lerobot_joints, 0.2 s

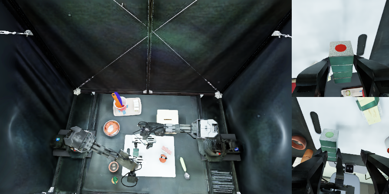R joints -6 25 -8 23 67 72, -36 31 118, -34 16 -93, 4 -98 -18, 60. L joints -21 19 7 13 68 65, -96 72 71, 23 0 -97, 5 100 1, 37. Camera -225 9 1221, 46 0 -89, 2 -100 1
{"right_j1.pos": -5.9, "right_j2.pos": 24.5, "right_j3.pos": -8.3, "right_j4.pos": 23.4, "right_j5.pos": 67.3, "right_j6.pos": 72.5, "right_grip.pos": 100, "left_j1.pos": -21.0, "left_j2.pos": 19.0, "left_j3.pos": 6.5, "left_j4.pos": 13.2, "left_j5.pos": 68.3, "left_j6.pos": 65.5, "left_grip.pos": 61}

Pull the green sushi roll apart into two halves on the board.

{"right_j1.pos": -4.1, "right_j2.pos": 35.1, "right_j3.pos": -28.7, "right_j4.pos": 19.4, "right_j5.pos": 81.7, "right_j6.pos": 85.5, "right_grip.pos": 100, "left_j1.pos": -21.4, "left_j2.pos": 18.9, "left_j3.pos": 6.0, "left_j4.pos": 13.2, "left_j5.pos": 68.4, "left_j6.pos": 65.5, "left_grip.pos": 0}
